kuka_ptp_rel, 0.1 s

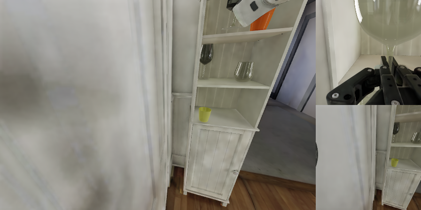R joints 15 -29 19 -136 -112 134 -54, 537 226 571, 98 -17 13, -17 -99 0, 9. Camera 21 557 382, 92 -2 -38, -3 -100 -3

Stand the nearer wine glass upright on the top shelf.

PTP_REL {A1 -0.22, A2 0.93, A3 -0.24, A4 0.64, A5 -0.77, A6 -0.01, A7 0.49}
GRIP(0.0)
